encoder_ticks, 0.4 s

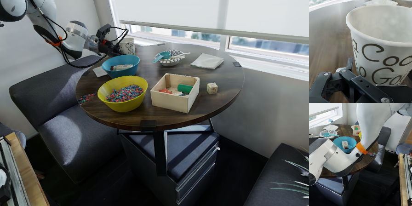R joints 22 53 13 -79 -88 102 -51, 745 188 37, 57 -75 -34, -79 -61 0, 82. Camera 229 -579 370, 51 62 -60, 71 -70 -11
2297,2647,2199,1148,1052,3207,1463,82

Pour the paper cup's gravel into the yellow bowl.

2310,2618,2211,1118,1067,3188,1471,88
